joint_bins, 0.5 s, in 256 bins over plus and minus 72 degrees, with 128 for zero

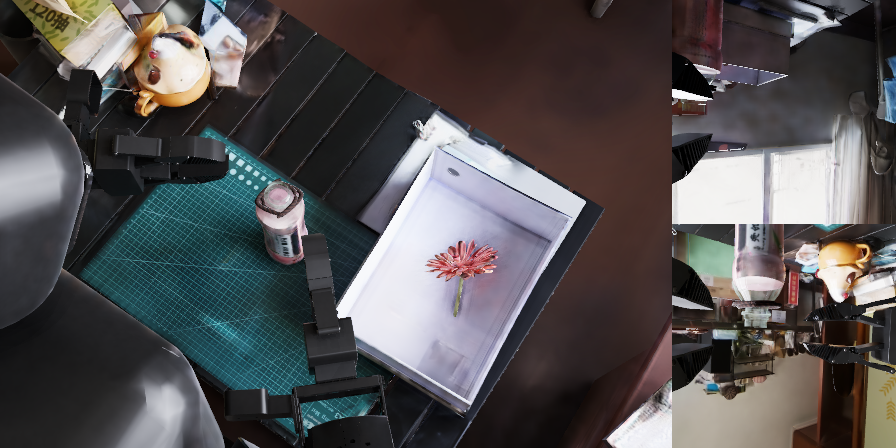R joints -16 -51 87 -103 51 28 -41, 311 -55 216, 73 68 0, -1 0 100, 30. L joints 9 48 -36 -94 109 18 -37, 337 107 217, 59 -81 1, -1 0 100, 29. Camera 61 -255 1139, 29 20 -94, 56 -83 0

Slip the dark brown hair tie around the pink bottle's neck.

131 120 128 120 128 129 126 108 135 136 132 123 132 128 125 108
